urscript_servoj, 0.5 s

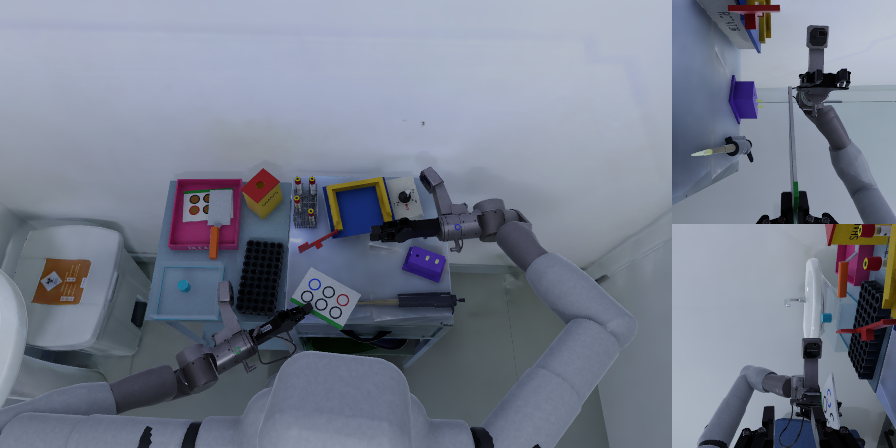R joints 79 47 -110 -67 122 56 64, 429 -82 178, -13 99 0, -1 0 -100, 29. L joints -11 77 70 -126 -129 -2 -33, 278 62 113, 51 -86 -1, 3 1 100, 3. Camera 30 -1 1134, 40 1 -92, 2 -100 0
servoj([1.3797, 0.8162, -1.9175, -1.1672, 2.1216, 0.9794, 1.1227]) # right
rq_move(151) # right
servoj([-0.1862, 1.3438, 1.2253, -2.1961, -2.2439, -0.0403, -0.5731]) # left
rq_move(244) # left

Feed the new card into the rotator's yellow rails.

rq_move(154) # right
servoj([-0.5095, 1.1975, 1.0814, -1.9132, -2.3097, 0.6376, -0.4682]) # left
rq_move(255) # left
